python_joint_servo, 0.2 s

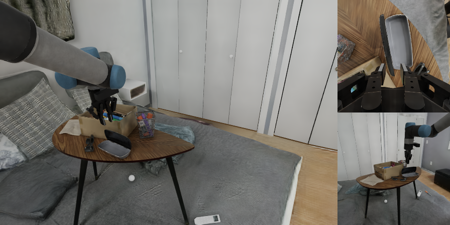R joints -190 -65 92 -125 -93 117, 672 -1 149, 12 -8 -99, -78 60 -14, 27. Camera -159 -383 566, 91 12 -40, 13 -99 -1
arm.servo_j([-3.323, -1.133, 1.608, -2.181, -1.628, 2.039])
arm.gripper.move(0.027)

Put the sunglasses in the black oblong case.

arm.servo_j([-3.322, -1.137, 1.608, -2.183, -1.630, 2.038])
